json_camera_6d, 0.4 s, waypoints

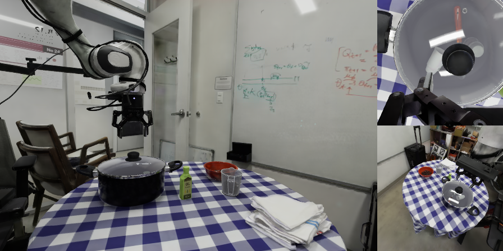R -210 47 698, -2 99 12, 86 -4 51, 84. Camera 338, 3 -99 -10
{"arm": {"position": [-0.210, 0.047, 0.698], "rotation": [-0.509, -0.118, 0.853, 0.861, -0.044, 0.507], "gripper": 0.084}}

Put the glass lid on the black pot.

{"arm": {"position": [-0.211, 0.036, 0.692], "rotation": [-0.509, -0.095, 0.856, 0.861, -0.029, 0.508], "gripper": 0.084}}
